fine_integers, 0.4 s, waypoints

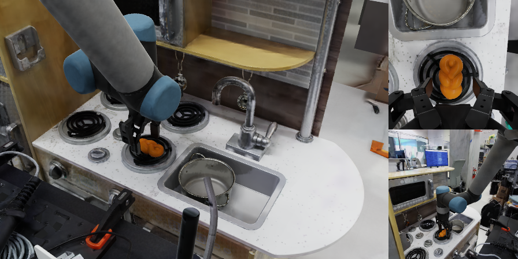R 605 33 51, -1 0 -100, -100 3 1, 62. Camera 21 -460 701, 66 40 -63, 52 -85 0
60538,3253,5109,21827,-22573,-109,6203

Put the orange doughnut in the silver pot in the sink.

60762,3013,4214,21634,-22760,-109,6222
